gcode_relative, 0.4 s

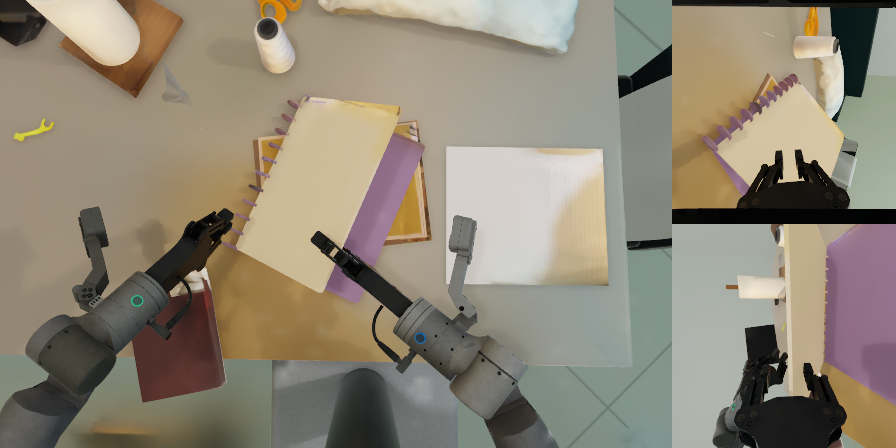R 333 43 163, 62 74 -26, -11 -25 -96, 45. L 368 190 132, 65 -50 -57, 49 -29 82, 17. Camera 295 -4 861, 9 5 -99, 0 -100 -5

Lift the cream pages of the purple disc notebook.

T1 G91 G1 X18.7 Y36.0 Z34.2 A-2.2 B1.3 C1.3 S44.6
T2 G91 G1 X-28.2 Y-7.9 Z42.9 A-8.8 B-15.1 C-3.3 S15.8
